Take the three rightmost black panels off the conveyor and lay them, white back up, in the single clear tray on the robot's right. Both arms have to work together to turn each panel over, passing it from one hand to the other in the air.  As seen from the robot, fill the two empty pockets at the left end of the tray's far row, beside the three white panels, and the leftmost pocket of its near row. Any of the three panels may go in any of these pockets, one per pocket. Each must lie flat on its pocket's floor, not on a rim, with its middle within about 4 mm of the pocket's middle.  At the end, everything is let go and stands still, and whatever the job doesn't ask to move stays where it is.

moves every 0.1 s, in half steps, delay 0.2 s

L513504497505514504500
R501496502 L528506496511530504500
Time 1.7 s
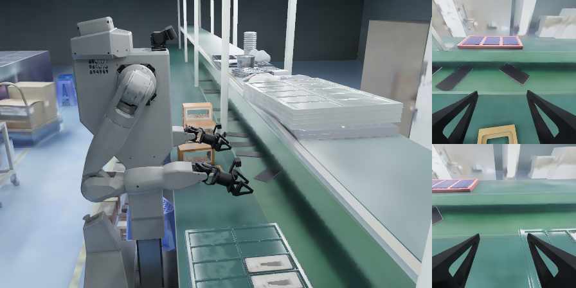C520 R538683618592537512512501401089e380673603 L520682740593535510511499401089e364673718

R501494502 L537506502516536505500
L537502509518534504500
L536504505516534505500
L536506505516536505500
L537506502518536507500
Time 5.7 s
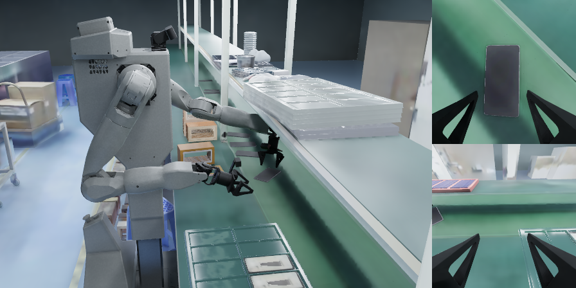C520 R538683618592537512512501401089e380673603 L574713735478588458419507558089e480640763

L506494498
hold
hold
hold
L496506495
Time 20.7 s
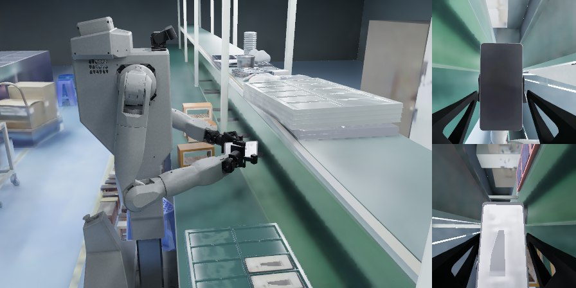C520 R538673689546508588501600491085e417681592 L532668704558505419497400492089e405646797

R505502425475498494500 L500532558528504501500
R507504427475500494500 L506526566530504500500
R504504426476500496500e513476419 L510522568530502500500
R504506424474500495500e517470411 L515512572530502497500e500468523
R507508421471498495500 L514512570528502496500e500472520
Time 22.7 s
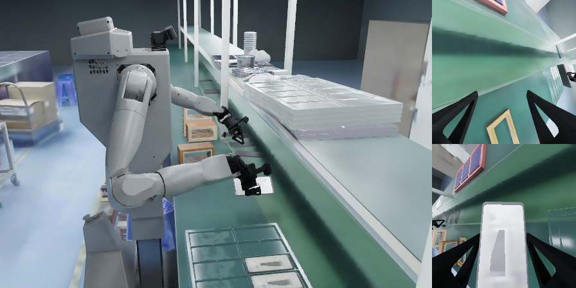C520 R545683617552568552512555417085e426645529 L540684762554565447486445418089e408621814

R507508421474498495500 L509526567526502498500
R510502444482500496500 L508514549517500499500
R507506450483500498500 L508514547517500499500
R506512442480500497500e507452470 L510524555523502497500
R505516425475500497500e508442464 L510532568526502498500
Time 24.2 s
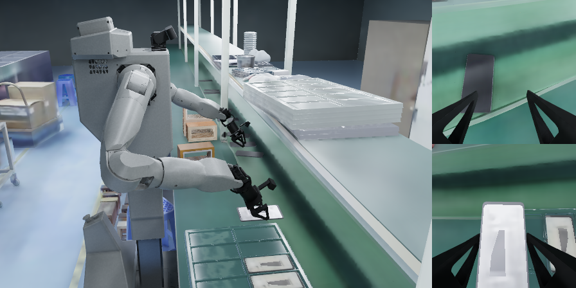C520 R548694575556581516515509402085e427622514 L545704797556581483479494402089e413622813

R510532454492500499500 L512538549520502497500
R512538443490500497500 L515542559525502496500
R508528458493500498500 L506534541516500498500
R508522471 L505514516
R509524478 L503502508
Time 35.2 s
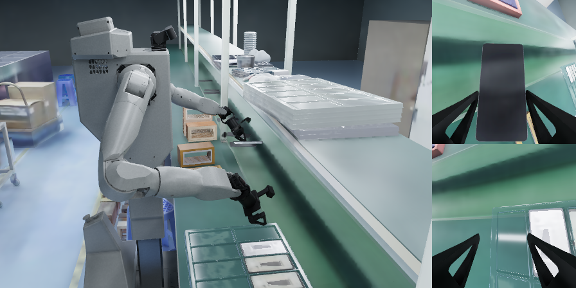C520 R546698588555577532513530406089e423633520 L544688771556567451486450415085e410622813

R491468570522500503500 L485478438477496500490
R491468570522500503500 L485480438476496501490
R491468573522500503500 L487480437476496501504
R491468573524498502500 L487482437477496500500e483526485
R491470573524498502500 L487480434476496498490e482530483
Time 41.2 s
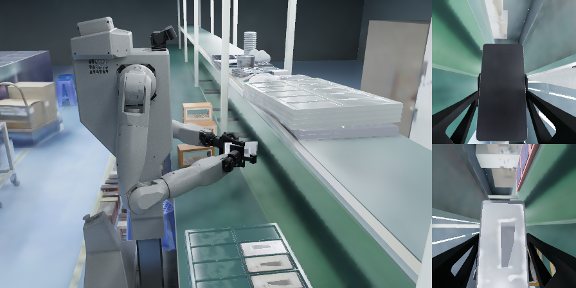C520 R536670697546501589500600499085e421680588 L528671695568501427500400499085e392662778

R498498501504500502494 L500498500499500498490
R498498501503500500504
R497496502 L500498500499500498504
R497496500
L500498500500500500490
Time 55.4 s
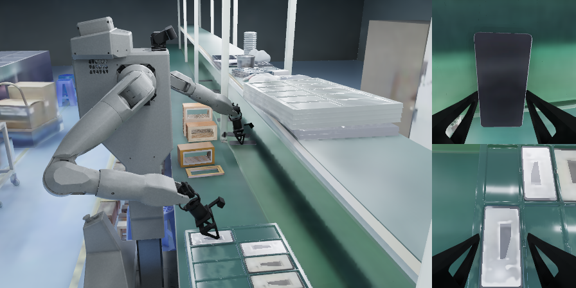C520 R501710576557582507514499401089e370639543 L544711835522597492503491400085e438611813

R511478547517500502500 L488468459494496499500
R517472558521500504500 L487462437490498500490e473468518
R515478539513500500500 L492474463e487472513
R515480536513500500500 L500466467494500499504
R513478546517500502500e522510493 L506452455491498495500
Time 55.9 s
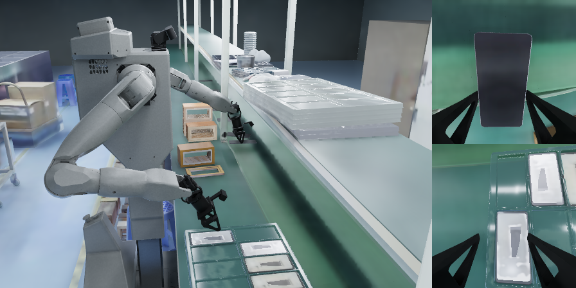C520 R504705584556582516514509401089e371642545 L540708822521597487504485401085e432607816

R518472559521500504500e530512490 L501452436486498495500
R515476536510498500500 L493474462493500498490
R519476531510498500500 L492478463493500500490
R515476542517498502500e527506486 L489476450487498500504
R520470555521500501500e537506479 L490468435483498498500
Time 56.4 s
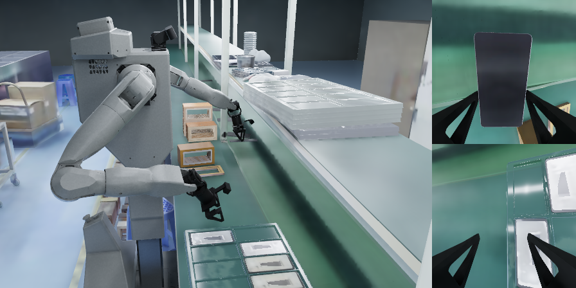C520 R505701594553581526514522404089e375645545 L541700811524595481504479402085e429604818

R514478535510498500500 L494478459492500499500e492480506
R516476531510498500500 L493482462490498500490e495480506
R516474543515500503500e537502479 L499470453486498498490
R521468557520500503500e546500475 L508452435481498492504
R515476536510496500500 L507466460488498494500
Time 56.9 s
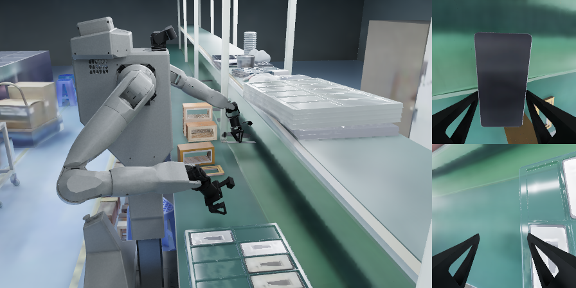C520 R509696605551578538512537408089e381647542 L538697797523593470506468405085e427601819

R518478529510498497500 L497480460488498497500
R516476543516500501500e538498478 L492480451483498498490
R517474558521500504500e550498474 L490474432478498497490
R514480532511498501500 L493482455486500498504
R524476524509500498500 L495484458486498498500
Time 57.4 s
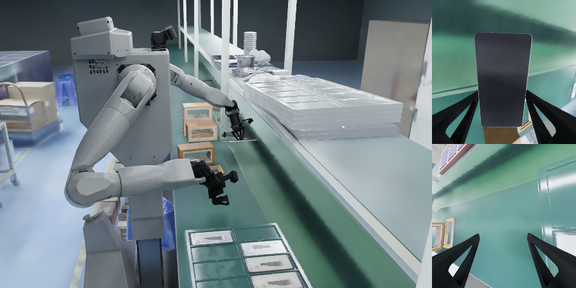C520 R511691618547572551513551415089e389648539 L538690783527586457506454411085e425600819

R517478542517500502500e538504491 L495480448482496496500
R516474561522500503500e545508490 L492476431478498497490
R516482531510500500500 L493484455484500499490
R521482524510500500500 L495484458484500499504
R519480541515500503500e532516506 L497482444479498496500
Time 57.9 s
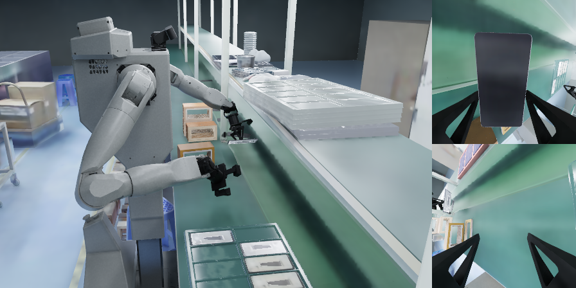C520 R515685628547566559513561422089e399649537 L537687769528579446506442419085e424600820

R520478555521500504500e537522512 L494478424474498495500
R517482535513500500500 L492488451484500499490e501494502
R519484531513502500500 L493488455484498499490
R519482544517502502500 L503474445479498496504
R521478557521500504500e531530527 L507462427471498492500
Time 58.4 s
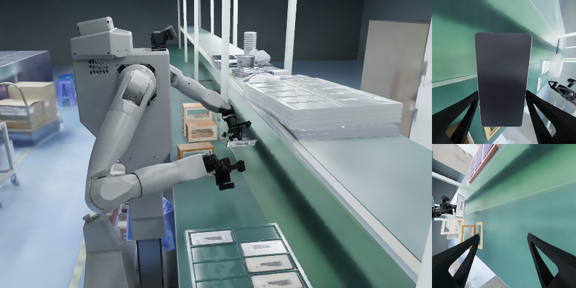C520 R519681636545560566512570429089e406654539 L534687758530571436508431428085e424601819

R522478561522500503500e534530527 L497476421472498496500
R526478556521500501500 L490486422473498498490
R525480552520500503500 L490488425473500498490
R522480558522500503500 L490486425473500498504
R522482561524500504500 L491484423473498498500
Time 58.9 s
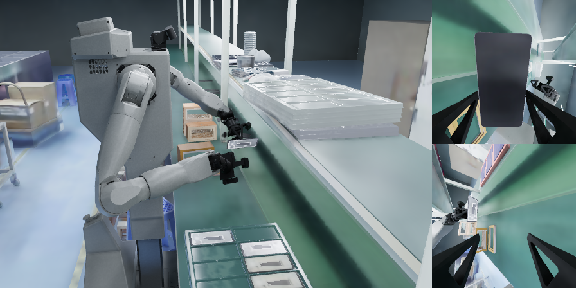C520 R524676652543547578510583445089e412661548 L535679738535551421505415448085e426604818

R521484557524502504500 L493482425473498498500
R522484558522502503500 L493482425472500496500e503538488
R521486560522500503500e524528544 L491484423472500496490e503544485
R520486558521500504500e526526543 L487486421470498498490
R523484556521500504500 L480494415470498500504
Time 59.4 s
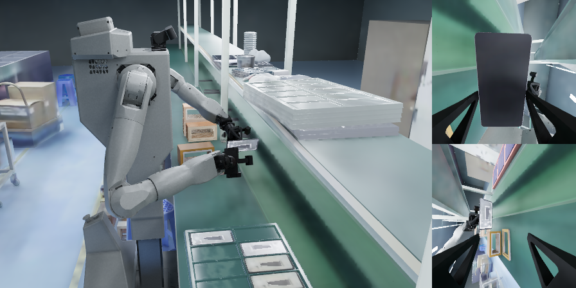C520 R527673666541533585507592460089e416669558 L535675724538533414502406465085e428609816

R524484557521500504500 L483492419473500498500
R523486553521500504500 L492484431475500497500
R512490536514500502500 L499484456483500498500e498538484
R511494527511502501500 L499486466486498498490e492538483
R509494528511500501500 L492494466486498501490
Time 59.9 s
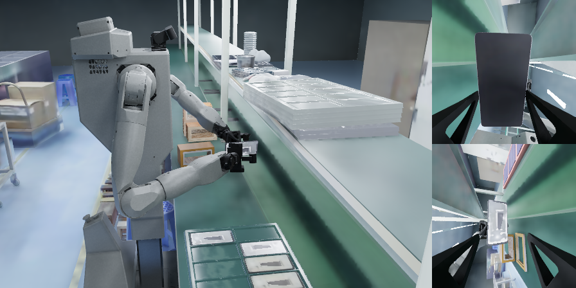C520 R532670678540520590505597477089e421674569 L533672705539513409500401486085e430619812

R511498527510500503500 L483504462487500503504
R508492524508500501500 L489498466488502501500
R506492518507500502500 L500484474489500499500
R505496516 L504484482490500497490e493526488
R504498515506500501500 L502488486493500498490e487528487
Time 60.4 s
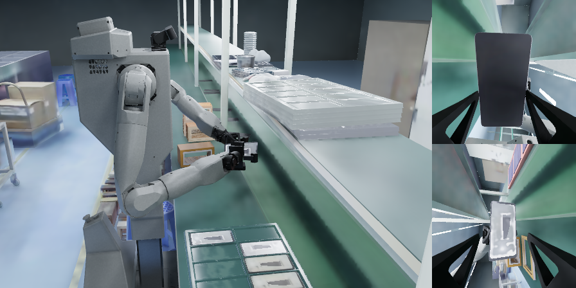C520 R534669683540515591504598483089e422676574 L530673699539507408502400493085e430625809

R504498515506500501500 L492500483493500500504
R504500515504500502500 L485508481494500502500
R504498512504500502500 L492500483494500499500
R503496508 L500490490
L502488496496500498490e494510495
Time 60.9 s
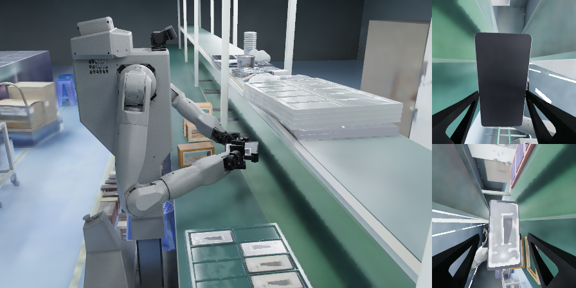C520 R535668686539512591503599486089e423677577 L530672696540502409501400498085e429629807

L503492500499500498504e493508498
hold
L493502498
L496498498498502501490
L500494500
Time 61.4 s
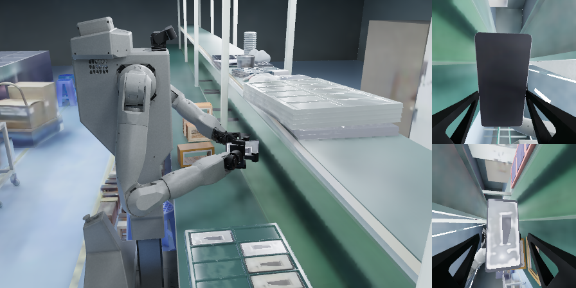C520 R535668686539511591503599487089e423677578 L531671695541501409500400499085e428630806

L501494502500500500504
L501496502
hold
hold
L501500502500500500490
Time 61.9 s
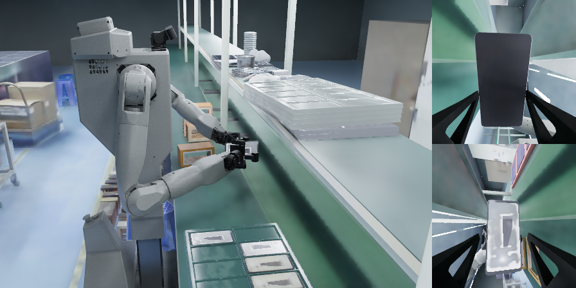C520 R535668686539511591503599487089e424678578 L530671695540501408500400499085e428630806

R510502520
R518504537500502500500 L501500502500500500504
R516502533
R512496529
R511500524
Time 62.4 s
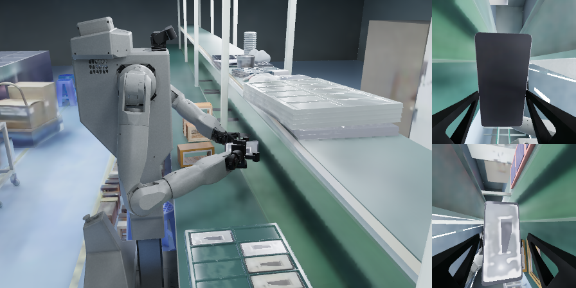C520 R537668692540510591502599488089e426678581 L530671695540501408500400499085e428630806

R509502515 L500500500500500500490
R504502512 L500500500500500500504
R500506513
R500508510
R501508504 L500500500500500500490
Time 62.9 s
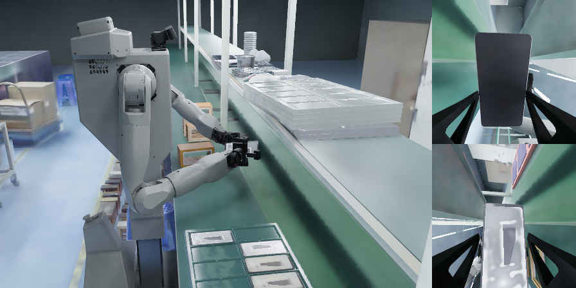C520 R538670696540511591502599487089e428679585 L530671695540501408500400499085e428630806

R502508499
R502510499503500500500 L500500500500500500504
R498508501507500500500
R500506503508500501500
R498506504510500503500
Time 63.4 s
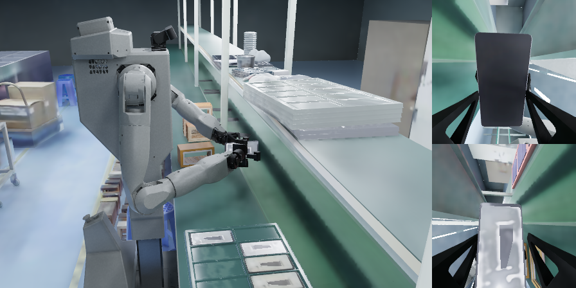C520 R539670697540508591503599490089e427680586 L530671695540501408500400499085e428630806

R497504502511500504500
R497504502511500504500 L500500500500500500490
R497500502510500503489
R495496504507500502489 L500500500500500500504
R497500502504498502494
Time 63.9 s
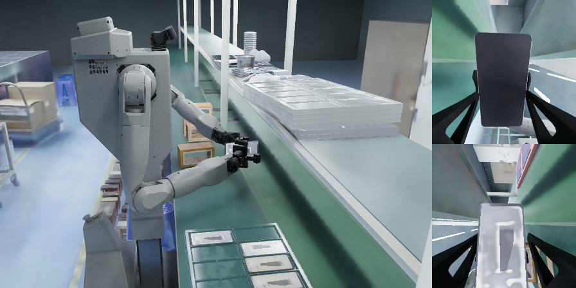C520 R538670698541500591501600500085e426680588 L530671695540501408500400499085e428630806

R496500501503498500494
R497500500501500502494
R497498500501500502504e493502508 L500498500499500498490
hold
R496500501 L500498500499500498504
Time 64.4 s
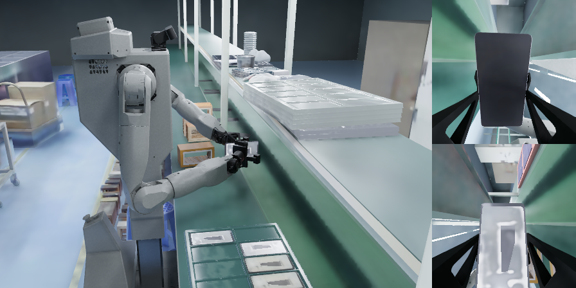C520 R538670698540500591500600500085e426680589 L530671695540501408501400499085e428630806

hold
L500498500499500498514
L503496500499500498506
L503498500
L500506500
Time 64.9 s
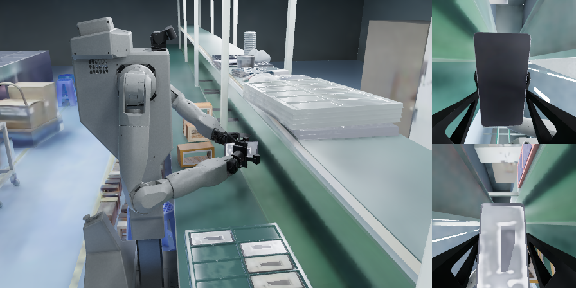C520 R538670698541498591499600502085e425680590 L530670695540499408499400500089e428630806

L500504500
hold
R501500494 L499502511
R501498489 L497502522
R503506462485500497500 L488500537
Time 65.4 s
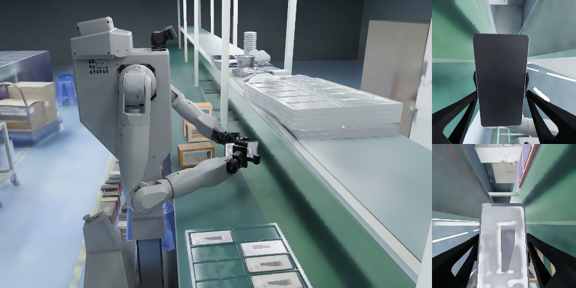C520 R538671698540499591499600501085e425680588 L530671695540500408500400500089e427630807

R507512434471502495500 L481500550
R508510435475502494500 L481506545e463490511
R508506435477500493500 L478510540e462494509
R506510435471500495500 L468514537
R499502450476500496500 L465520527502502506500
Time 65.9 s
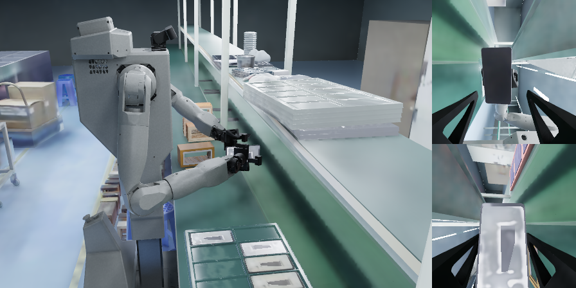C520 R540673685542514590502599484085e425678579 L530668705541499409497400500089e423626810

R505504441475500494500 L471514535
R507508431471500492500 L475504542
R504504446478500494500 L477502536e472488509
R506506440475502494500 L477508538e469488509
R504508434471500495500 L469514539
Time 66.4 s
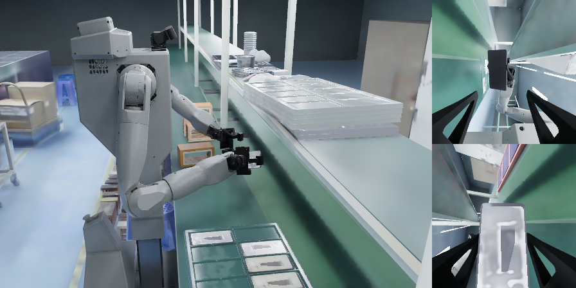C520 R540676671542533584506592461085e427673568 L524669713541500409499400500089e417623812

R501502449478498494500e514470443 L466518528
R505506441475500494500e515466438 L482512519
R507508431470502493500 L492506506
R506502445476502496500 L496504501
R507500444478500494500 L494504499
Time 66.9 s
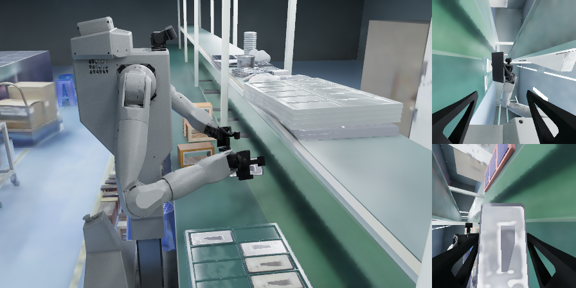C520 R541679656544551573509579439085e429666554 L520670719541500409500400500089e413620814

R506508435471500495500e513458442 L494504499
R502506448475500494500e514460446 L496504501e492510496
R507504437474500492500 L497502500e491512495
R509506430470500493500 L495506496
R506504445476500496500 L494510495
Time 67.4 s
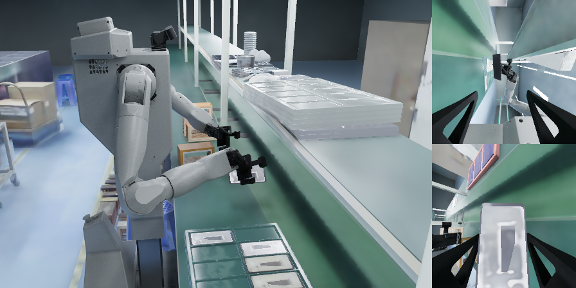C520 R542681642547564560512563424085e431658543 L520669719541500409499400500089e412620814

R506506442476500496500
R506508432472502494500e509452450 L504494502
R504508444476500496500e512452453 L503496500
R507508437474500495500
R508512428470502493500
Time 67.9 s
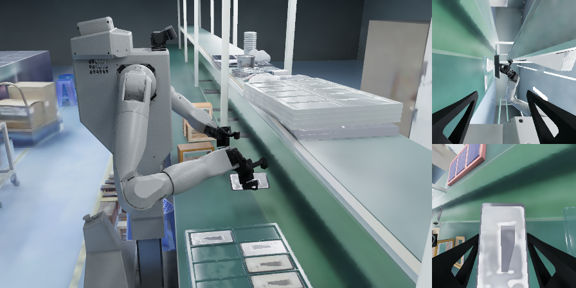C520 R543684628549574547513547413085e433651535 L520670719541500409500400500089e412621813

R505510441475500494500
R504514439476500496500
R507516431474500495500e509452463
R507516434474502495500e510452464 Le494510495
R509520430474502495500 Le492510496
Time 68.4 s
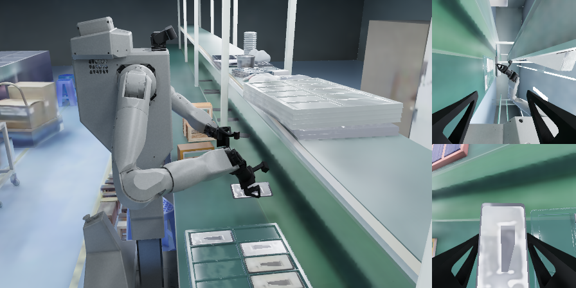C520 R544688612553580528515523404085e434641526 L520670719540501408500400499089e411621813

R512524427475502494500 L497504500
R509530427476502496500 L494506499
R500522454484500499500
R504528459492500499500 L505494504
R507540454493500498500
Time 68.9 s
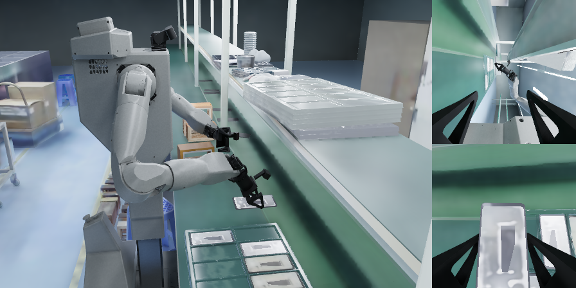C520 R546694598556582513514505401085e434634521 L520670719540501408500400499089e411622813

R507548447490502497500
R503538458490502500500
R503530475
R505526481
R509526478
